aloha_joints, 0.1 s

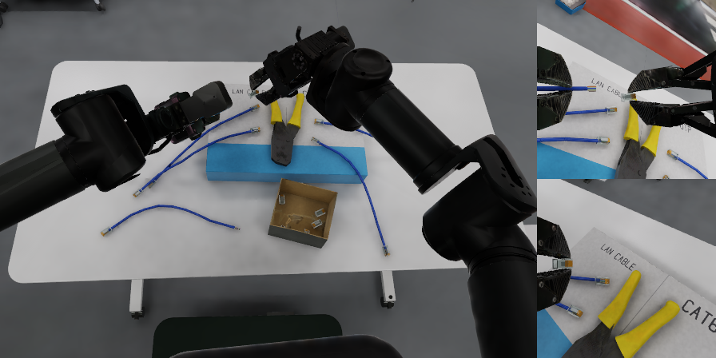R joints -69 -16 65 -54 -158 5 -60, 650 -9 155, 30 38 -87, -73 -50 -47, 12. L joints -66 43 -76 -103 36 48 -2, 610 84 158, 65 -36 -67, -75 -43 -50, 4. Camera 131 20 862, 40 -7 -92, -2 -100 6
[-1.155, 0.752, -1.331, -1.799, 0.632, 0.833, -0.036, 0.05, -1.205, -0.277, 1.138, -0.948, -2.749, 0.086, -1.053, 0.13]

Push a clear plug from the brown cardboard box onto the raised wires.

[-1.155, 0.752, -1.331, -1.799, 0.632, 0.833, -0.036, 0.00, -1.191, -0.267, 1.132, -0.991, -2.742, 0.026, -1.044, 0.00]
